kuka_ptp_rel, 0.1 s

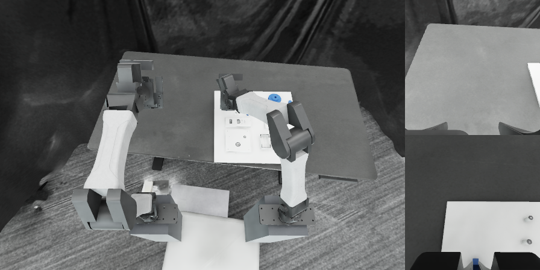R joints 28 120 83 -15 18 22, 460 -49 32, 67 0 -74, 0 -100 0, 6. L joints 0 73 72 -41 0 1, 342 248 229, 75 -1 -66, -2 -100 -1, 74. Camera -131 50 871, 47 1 -88, 1 -100 -1

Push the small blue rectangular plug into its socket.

R: PTP_REL {A1 -0.01, A2 -0.59, A3 -0.22, A4 0.14, A5 0.02, A6 -0.05}
R: GRIP(0.0)
